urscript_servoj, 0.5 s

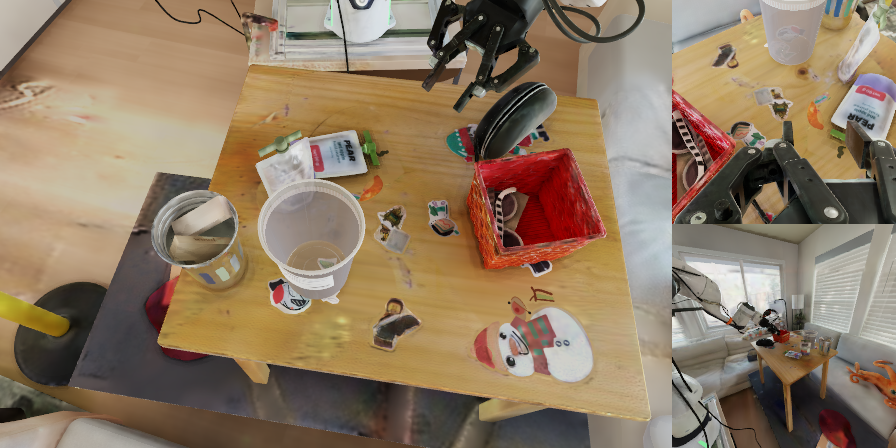R joints 24 -6 -2 -126 -61 124 -77, 589 75 144, 55 -56 -62, -71 -70 1, 48. Camera 989 -67 557, -46 0 -89, 1 100 -1
servoj([0.4155, -0.1129, -0.0281, -2.2014, -1.0687, 2.1629, -1.3367])
rq_move(118)

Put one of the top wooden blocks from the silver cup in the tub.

servoj([0.3531, -0.0427, -0.1053, -2.0692, -0.9648, 2.1841, -1.5216])
rq_move(120)
